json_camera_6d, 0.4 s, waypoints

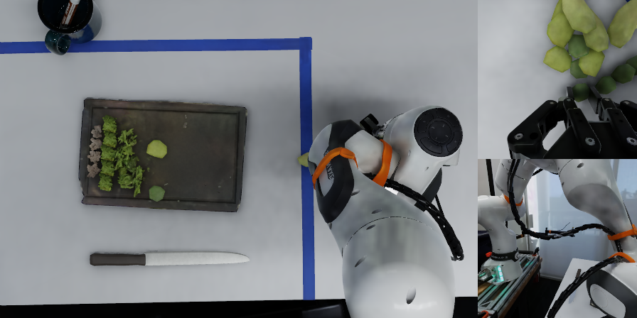R 271 -19 1101, 0 5 100, -63 -78 4, 29. Camera 1117, 0 -7 -100
{"arm": {"position": [0.271, -0.019, 1.101], "rotation": [-0.776, 0.630, -0.031, -0.631, -0.775, 0.039], "gripper": 0.029}}

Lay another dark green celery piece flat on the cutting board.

{"arm": {"position": [0.242, -0.009, 1.063], "rotation": [-0.703, 0.710, -0.047, -0.711, -0.701, 0.048], "gripper": 0.000}}
